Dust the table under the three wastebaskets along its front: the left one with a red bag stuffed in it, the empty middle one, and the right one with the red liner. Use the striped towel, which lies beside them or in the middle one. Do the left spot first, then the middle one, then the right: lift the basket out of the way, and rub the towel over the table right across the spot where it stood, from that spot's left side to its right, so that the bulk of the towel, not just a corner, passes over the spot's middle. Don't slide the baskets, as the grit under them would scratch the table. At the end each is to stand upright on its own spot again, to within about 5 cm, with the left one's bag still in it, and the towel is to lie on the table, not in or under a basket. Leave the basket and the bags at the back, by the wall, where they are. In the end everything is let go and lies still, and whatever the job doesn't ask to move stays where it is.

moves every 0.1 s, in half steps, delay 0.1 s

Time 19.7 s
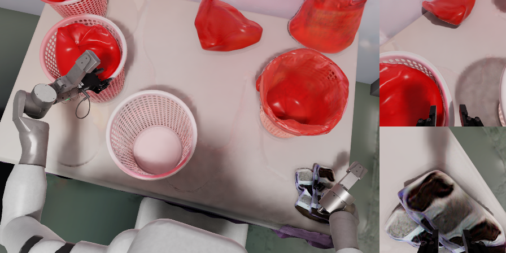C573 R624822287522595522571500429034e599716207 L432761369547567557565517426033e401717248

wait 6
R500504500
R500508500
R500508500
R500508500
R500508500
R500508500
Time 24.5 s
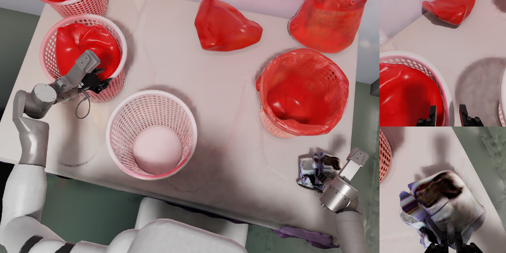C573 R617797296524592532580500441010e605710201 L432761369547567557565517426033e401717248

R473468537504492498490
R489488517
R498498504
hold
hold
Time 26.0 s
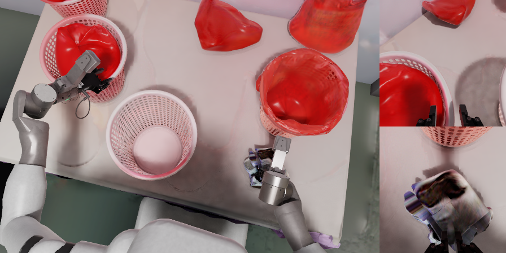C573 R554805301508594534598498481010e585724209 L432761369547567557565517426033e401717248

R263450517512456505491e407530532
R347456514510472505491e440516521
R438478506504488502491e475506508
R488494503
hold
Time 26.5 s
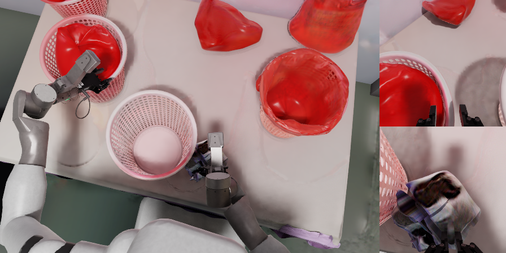C573 R521797303498591540600501503010e569729213 L432761369547567557565517426033e401717248

hold
hold
hold
hold
hold
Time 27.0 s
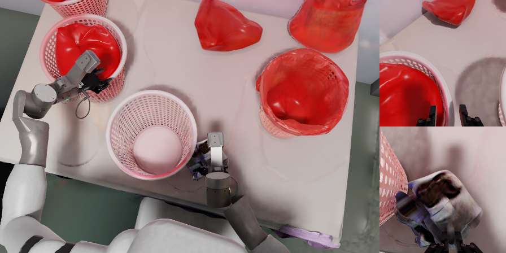C573 R521797303498591541600500504009e569729214 L432761369547567557565517426033e401717248

hold
hold
hold
hold
hold
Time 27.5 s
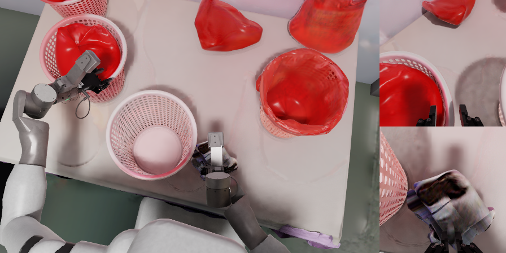C573 R521797303498591541600500503009e569729214 L432761369547567557565517426033e401717248

hold
hold
hold
hold
hold
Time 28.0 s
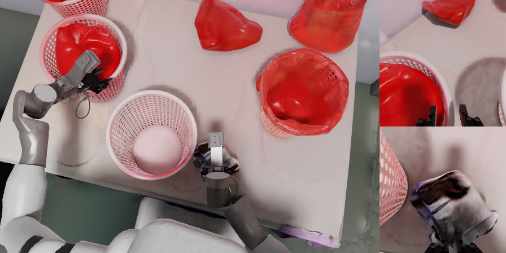C573 R521797303498591541600500503009e569729214 L432761369547567557565517426033e401717248

hold
hold
hold
hold
hold
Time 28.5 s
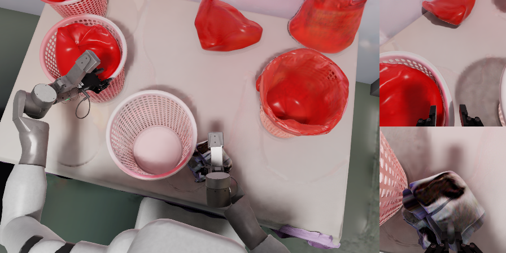C573 R521797303498591541600500503009e569729214 L432761369547567557565517426033e401717248

hold
hold
hold
hold
hold
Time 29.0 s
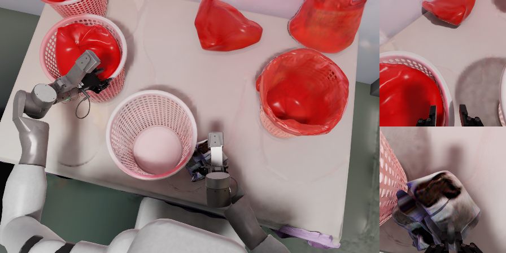C573 R521797303498591541600500503009e569729214 L432761369547567557565517426033e401717248

hold
hold
hold
hold
hold
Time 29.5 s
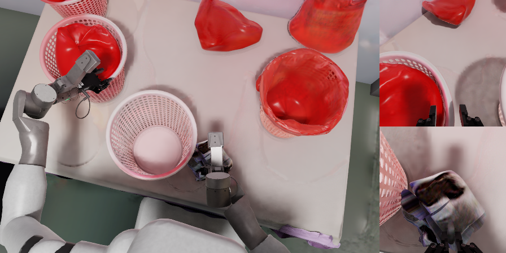C573 R521797303498591541600500503009e569729214 L432761369547567557565517426033e401717248

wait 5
R500512500
R500524500
R500530498
R500532498
R502532498
R502528498
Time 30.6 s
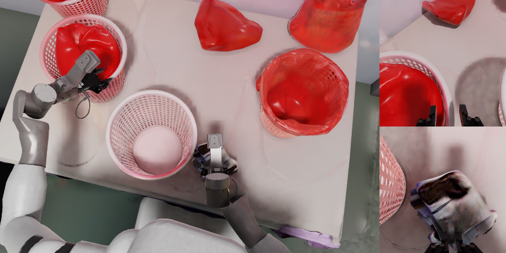C573 R521804303498591541600501503009e569729215 L432761369547567557565517426033e401717248

R502528498
R502530498
R500532498
R500532498
R498532496
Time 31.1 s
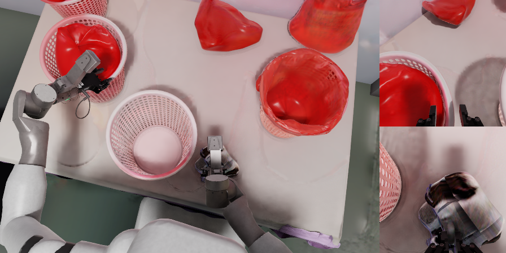C573 R521811304498591541600501503009e569729216 L432761369547567557565517426033e401717248

R500530496
R499532494
R499534494
R498532496
R498530500
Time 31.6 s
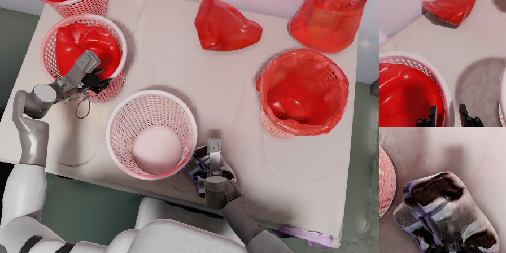C573 R521818303498591541600500503009e568729218 L432761369547567557565517426033e401717248

R500530500
R500528498
R498516498500500500526
R498506498500500500526
R498500500500500500521
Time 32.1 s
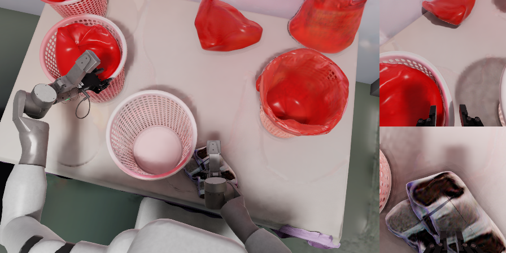C573 R521823303499591541600500503029e567729220 L432761369547567557565517426033e401717248

R500500498500500500505
hold
hold
hold
R500460498500500500515
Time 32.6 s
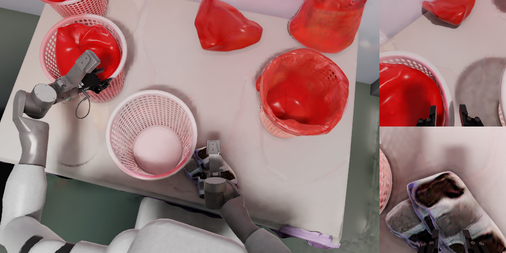C573 R521823303498591541600500503034e568729219 L432761369547567557565517426033e401717248

R500420500500500500515
R494392505508486503510
R494384505514470505500
R494382503514464505500
R490378505516464505500
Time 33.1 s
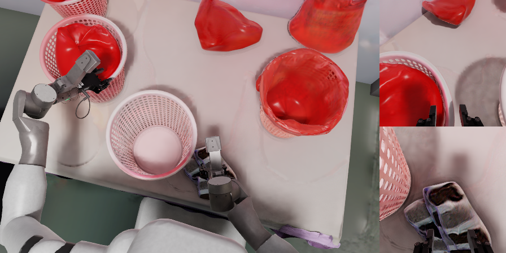C573 R520799303490589545598502520048e578727216 L432761369547567557565517426033e401717248

R487376509516464505500
R487376509516464505500
R485374511518464504500
R485374511518464504500
R493424511510478503500e547468534
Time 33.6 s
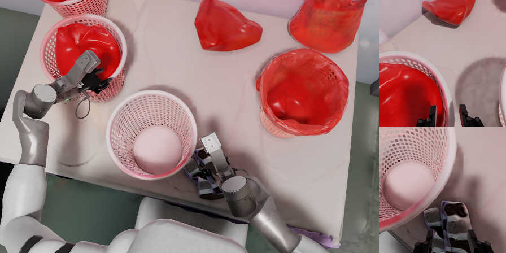C573 R515768304470581550587501550048e593720218 L432761369547567557565517426033e401717248

R503472508504494500500e522482522
R504498502
hold
hold
hold
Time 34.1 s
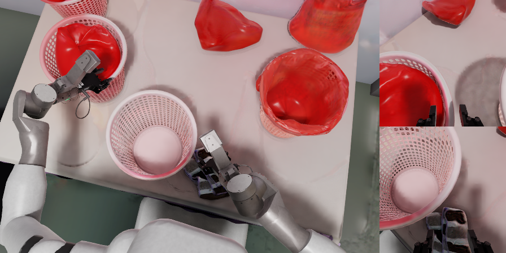C573 R515765305468580551585500552048e596718222 L432761369547567557565517426033e401717248

R494498521502502504500e490506505
R480494570507508511500e459524516
R467490623512516519500e422542527
R455492647512518525500e393548536
R450498637506516528500e383540535
R455506604500514526500e392528530
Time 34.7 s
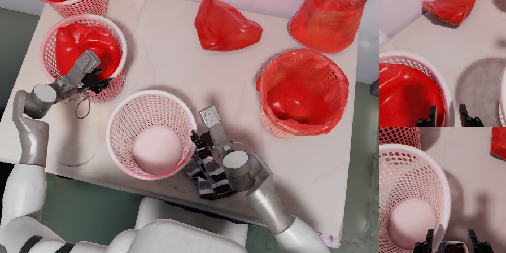C573 R508763329463571560589508546048e583724227 L432761369547567557565517426033e401717248

R468508563498510518500e425514519
R484506524497504508500e467506509
R497502506
hold
hold
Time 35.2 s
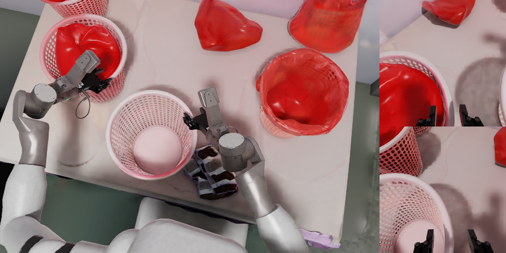C573 R503764340459567561590518541048e569727230 L432761369547567557565517426033e401717248

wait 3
R496512500
R494524501
R494532501
R492532501
R492532501
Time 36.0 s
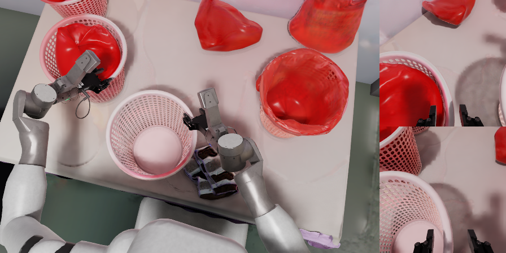C573 R502769340459567561590518540048e569727231 L432761369547567557565517426033e401717248

R492530501
R494530501
R494530501
R494520499
R496508498500500498460
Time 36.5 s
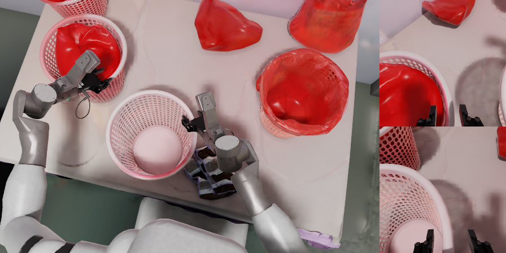C573 R501776341459568561590518540048e568727231 L432761369547567557565517426033e401717248

R498500500502500500460
R500500500502500500463
R500502498500500500482
R500502498500500500482
R500502498500500500482
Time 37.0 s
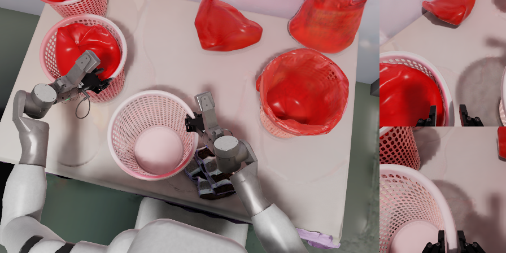C573 R500776341459567562590518541018e568727231 L432761369547567557565517426033e401717248

R500454498
R500404498
R497414506
R495458510e507496509
R498492504e509496507
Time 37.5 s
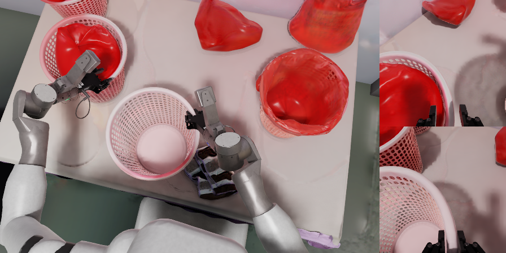C573 R500765340459568561590518541018e568727231 L432761369547567557565517426033e401717248

R501494506
R501494506
R498492504
R498494504
R498494502
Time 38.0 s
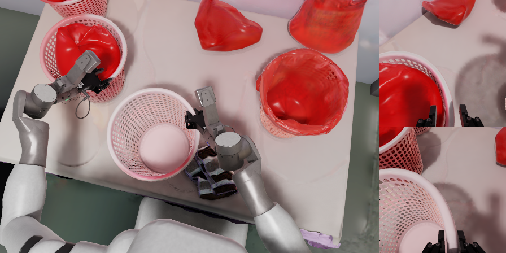C573 R501765340459568561590517541018e569727232 L432761369547567557565517426033e401717248

R498496502
hold
hold
R527496528502510498490e495498509
R593488592504534498490e485494529
R670478649504562498490e475486554
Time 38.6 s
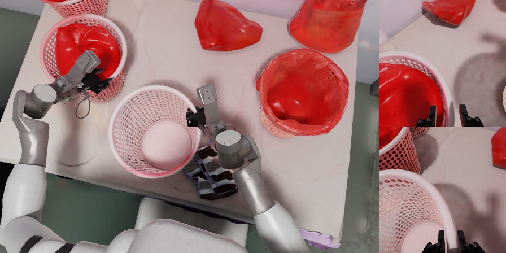C573 R504764345463567564592517536017e568727234 L432761369547567557565517426033e401717248

R711476658502576500490e468480567
R689482620498568502490e468478563
R622494565496544504490e478482542
R546500524498518504490e490492519
R509502505
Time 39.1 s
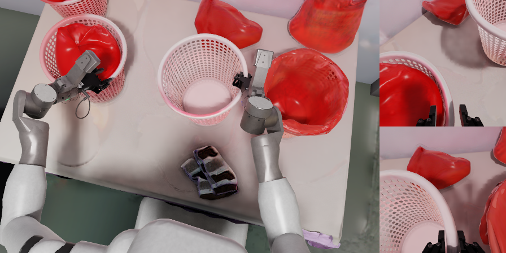C573 R544760372498567574598517487017e562723245 L432761369547567557565517426033e401717248

hold
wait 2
L540522476498512500500e506504495
L635570414488542501500e519516488
L739618326476578502500e536528479
L673582368484556499500e527520486
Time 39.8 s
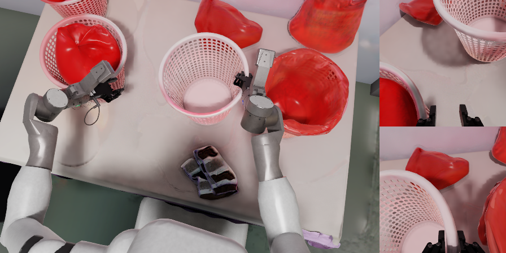C573 R544760372498567574598517486017e561723246 L455773353559572537542512410033e403719246

L672570340484558497500e528520481
L679566301484570497500e532520479
L637546345486552495500e527516484
L567520414492528497500e515508491
L527508465498512498500e506504497
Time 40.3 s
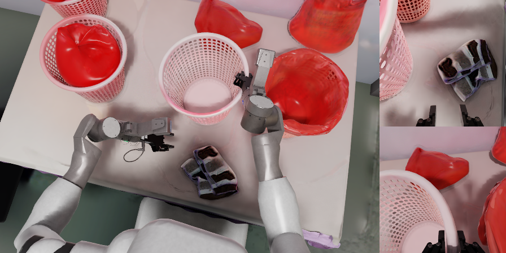C573 R544760372498567574598517486017e561723246 L486785319569572502503501400033e409723243

L518502480498506498500
hold
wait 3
L512514497498500502500e508504503
L541550484493500509500e529512513
L577594467487500517500e559520527
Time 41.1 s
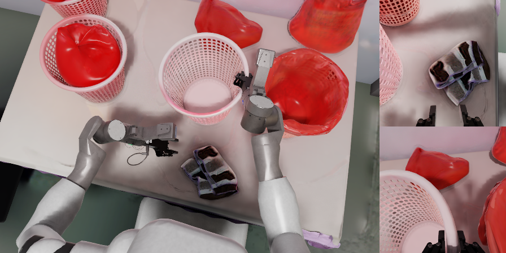C573 R544760372498567574598518486017e561723246 L492790315567574498499498400033e414725245

L606620448486506527500e584524539
L615626439493512537500e599520547
L609610444504518540500e603512549
L587588458512522539500e596502546
L562560476515520533500e580498537
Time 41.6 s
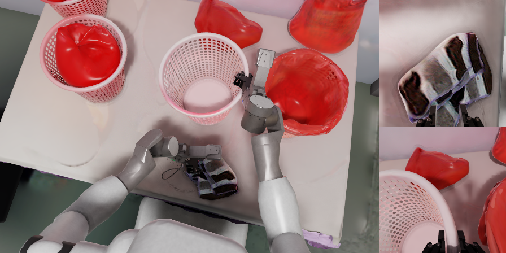C573 R544760372498567574598518486017e561723246 L515819303540591492491495401033e432728253

L535534493514514521500e550496524
L516512499507506509500e521498510
L502504502
hold
hold
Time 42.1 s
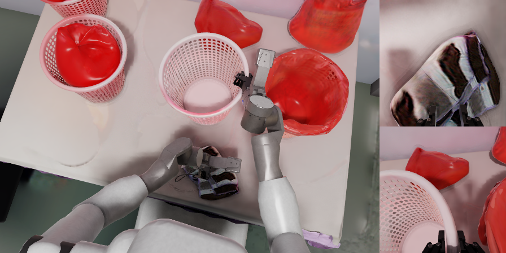C573 R544760372498567574598518486017e561723246 L520823303531595496486500401033e441728257

hold
hold
hold
hold
L500504500
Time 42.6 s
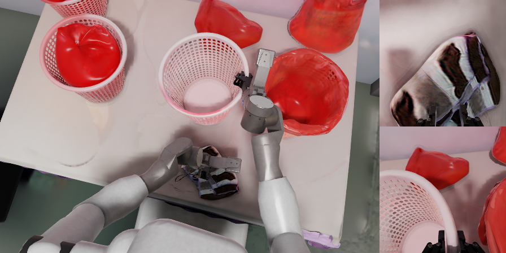C573 R544760372498567574598518486017e561723246 L520823303531595496486500401033e441728257

L500506500
L500508498
L500508500
L500510500
L500510500
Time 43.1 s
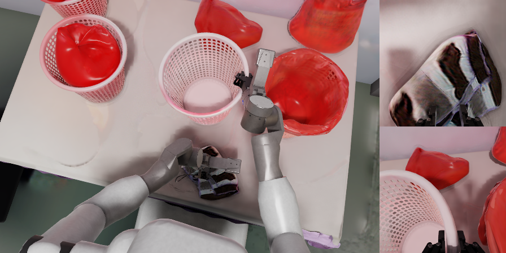C573 R544760372498567574598518486017e561723246 L520825302531595496485500401033e442728257

L500510500
L500510500e497496512
L500500500
L500500500500500500500
hold
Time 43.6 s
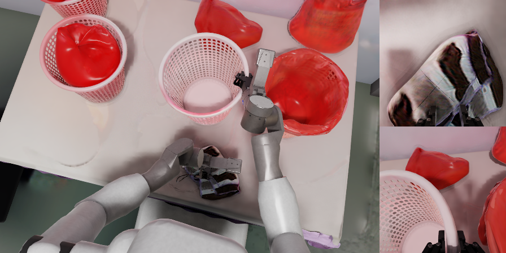C573 R544760372498567574598518486017e561723246 L521826303532595496486501401033e442727259

hold
L498502498500500500466
L498502498500500500466
L498502498500500500477
L498500500500500500490
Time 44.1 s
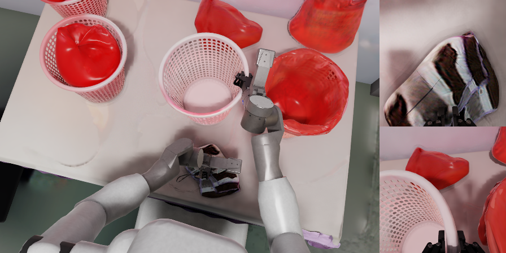C573 R544760372498567574598518486017e561723246 L521826303532595496486501401010e442727259

L498500500500500500490
L500500500500500500490
hold
hold
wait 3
L500480500
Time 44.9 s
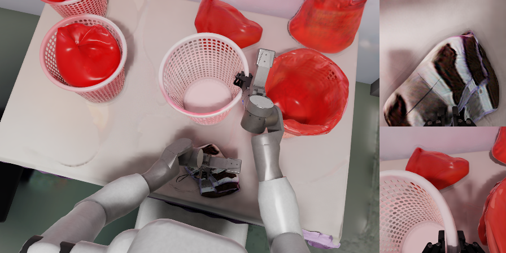C573 R544760372498567574598518486017e561723246 L521826303532595496486501401010e441727258

L500460500
L500428502501490492490
L500406500503482484490
L498416498504482482490
L496434496503484484490
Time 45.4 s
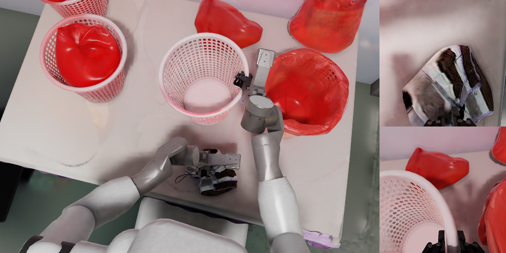C573 R544760372498567574598518486017e561723246 L521811303538592500494502400010e434728254

L491446495503484486490
L492446499503484486490
L487448493503484486490
L481446492503482486490
L477448488503482484490
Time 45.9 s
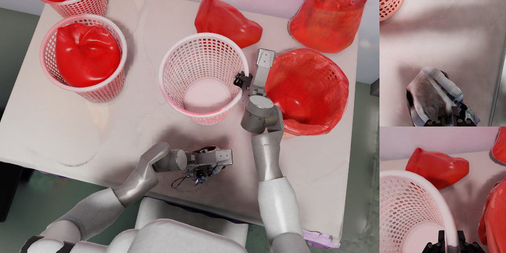C573 R544760372498567574598518486017e561723246 L518797302549587508509504401010e424728244

L477448490503482484490
L467448487503480484490
L460446483502478482490
L454448480502478482490
L454448478502480482490
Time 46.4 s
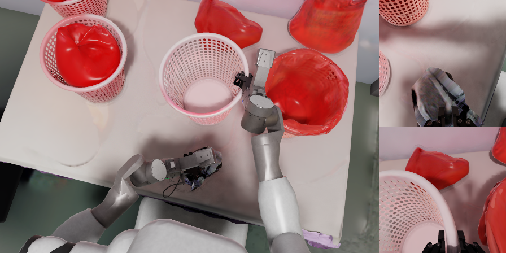C573 R544760372498567574598518486017e561723246 L511784299559578520527504404010e416726227

L442448475502480482490
L431450470502478482490
L423452469503476484490
L423452467503476484490
L452472478501486490490
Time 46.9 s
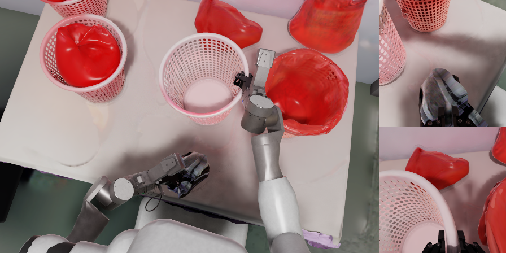C573 R544760372498567574598518486017e561723246 L494769293567565536547500412010e407715204

L479494488
hold
hold
hold
hold
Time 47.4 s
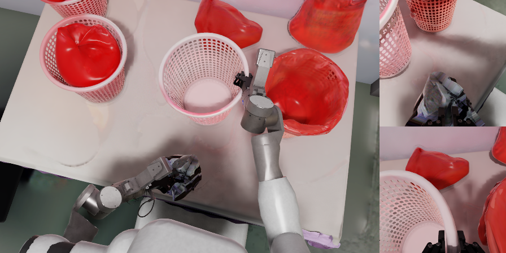C573 R544760372498567574598518486017e561723246 L492768292567565537549499413010e406710198

hold
L487508513500498504490e500504504
L448530547503490514490e505512514
L388558596504478526490e510524525
L326574638505464534490e518536539
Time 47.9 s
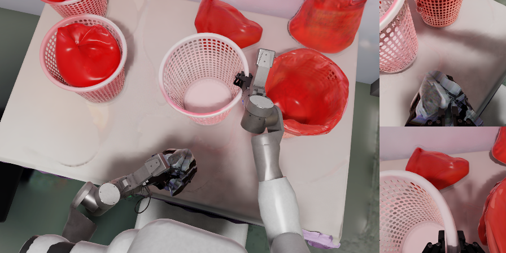C573 R544760372498567574598518486017e561723246 L485772298561568540553503415010e406712200

L270574663505450538490e523542550
L223562663501438538490e528546562
L322532598500460522490e518528541
L312520581499456516490e520528546
L252528576495438516490e528534562
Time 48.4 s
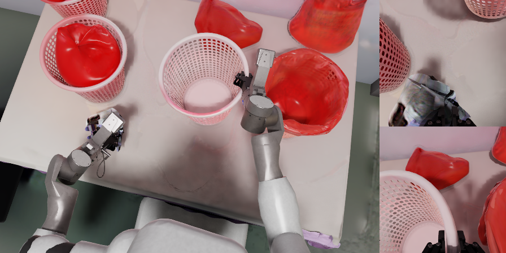C573 R544760372498567574598518486017e561723246 L434786329521579557577522441010e411720212

L196530561493420515490e533536579
L237532520490422503490e533530581
L286542483489426493490e533524577
L344548466491436485490e531518572
L400552457490448481490e525512560
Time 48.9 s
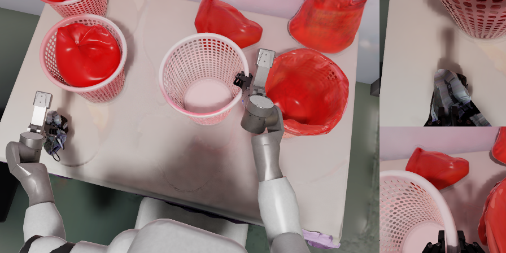C573 R544760372498567574598518486017e561723246 L372795335482585550597524494010e418727228

L443544465492462483490e518506547
L474528480497476488490e513504529
L493514493499490494490e507502513
L500504498
hold
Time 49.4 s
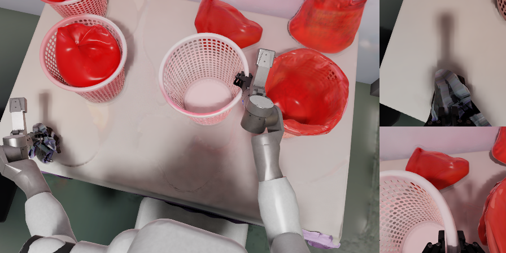C573 R544760372498567574598518486017e561723246 L361803328480588542598514516010e421729236

hold
hold
hold
hold
hold
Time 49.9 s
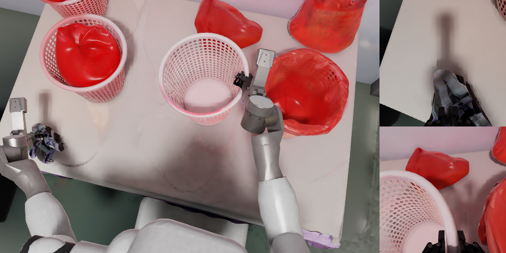C573 R544760372498567574598518486017e561723246 L361803329480588542598514516010e422729236

hold
hold
hold
hold
hold
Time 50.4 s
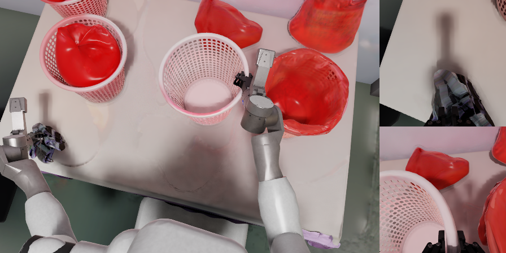C573 R544760372498567574598518486017e561723246 L361803329480589542598514516010e422729236

hold
hold
L500512500
L500528502
L500538502
L500538504
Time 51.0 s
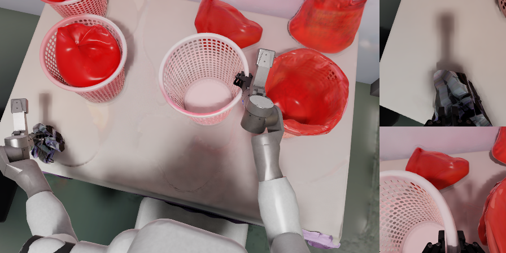C573 R544760372498567574598518486017e561723246 L361807329480588542598514516010e422729238

L500536502
L500536502
L500536498
L500536498
L498534498
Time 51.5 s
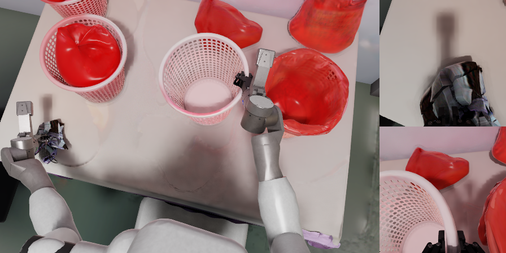C573 R544760372498567574598518486017e561723246 L361815330480588542598514516010e422728241

L498528502
L498522502
L500514504
L502508504
L504506504
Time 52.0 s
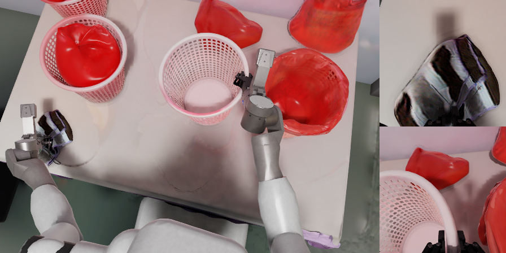C573 R544760372498567574598518486017e561723246 L361821330480589542598514516009e422728245

L508506503
L514508501
L518508500
L524508500500504500491
L528506499498508498491
